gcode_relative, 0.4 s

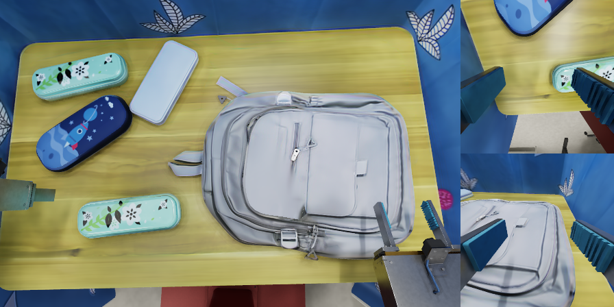R 359 -307 134, 92 5 -40, 6 -100 2, 74. L 371 377 141, 2 -1 -100, -4 -100 1, 74. Camera 359 -13 654, 18 3 -98, 3 -100 -3

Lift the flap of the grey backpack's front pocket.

T1 G91 G1 X28.5 Y68.7 Z-1.7 A-2.6 B4.2 C3.6 S74.0
